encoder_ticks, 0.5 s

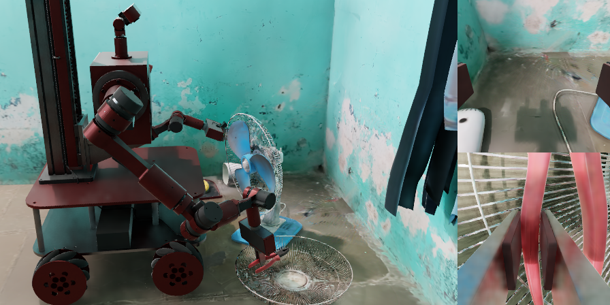R joints 138 -77 -145 -65 42 79 14, 472 -200 42, 18 9 -98, 43 -90 0, 12. L joints -66 -90 109 -140 24 51 -15, 464 417 322, 93 -2 -38, -2 -100 0, 92. Camera 133 -1769 1051, 13 93 -34, 99 -14 0
3617,1174,393,1308,2522,2942,2205,12,1294,1029,3291,459,2321,2625,1879,92

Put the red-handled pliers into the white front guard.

3599,1160,409,1354,2507,2913,2173,0,1289,1031,3292,458,2320,2632,1879,92
